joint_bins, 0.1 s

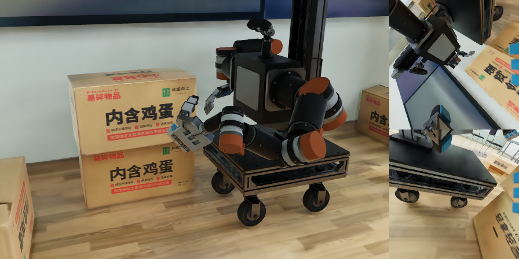R joints -2 -85 87 104 -12 73 -139, -10 -391 461, -16 70 -70, -89 20 41, 141, tips -101 -33 150, -164 -200 127, -135 -219 125, -105 -236 123. L joints -143 -51 -81 69 -90 -95 118, 478 313 679, -65 -67 35, 1 -48 -88, 143, tips -104 35 147, -156 203 128, -126 220 127, -94 233 128. Camera 938 1619 1111, -32 -88 -34, -94 34 0

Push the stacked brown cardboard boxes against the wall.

131 120 118 130 119 123 121 255 128 128 128 128 128 128 128 128 128 128 128 128 128 128 128 128 128 128 128 254 128 128 128 128 128 128 128 128 128 128 128 128
